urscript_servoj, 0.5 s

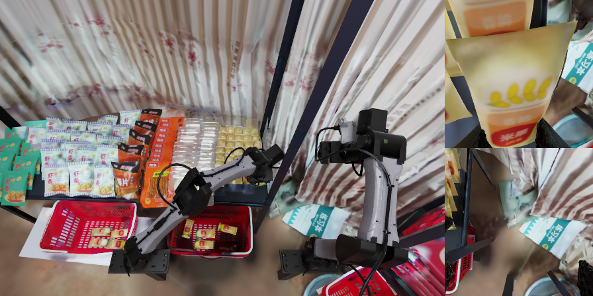R joints -12 77 99 -85 -6 -12, 273 -349 752, 46 1 -89, 1 -100 -1, 94. L joints -57 145 133 -60 -3 -56, 318 -152 486, 21 -21 -96, -3 -98 21, 33. Camera -154 32 1415, 56 -2 -83, 0 -100 2
servoj([-0.2168, 1.3399, 1.7221, -1.4798, -0.1048, -0.2017]) # right
rq_move(0) # right
servoj([-0.9920, 2.5369, 2.3206, -1.0555, -0.0585, -0.9756]) # left
rq_move(166) # left

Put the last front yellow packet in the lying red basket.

servoj([-0.9507, 2.4374, 2.4207, -1.3280, -0.0193, -1.0001]) # left
rq_move(177) # left
